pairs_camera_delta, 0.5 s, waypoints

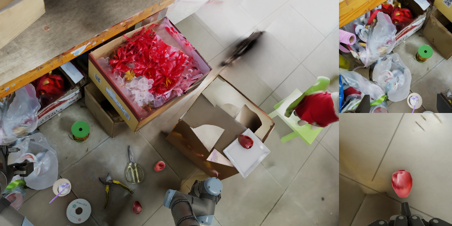R 111 431 1390, -26 39 88, -32 83 -46, 1. L -502 159 829, -27 -10 96, 96 0 27, 87. Camera 1525, 25 -39 -89

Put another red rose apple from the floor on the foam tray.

R: position x=-7 y=+14 z=+27 rotation rx=+0.5 ry=-0.8 rz=-1.9 grip=+78
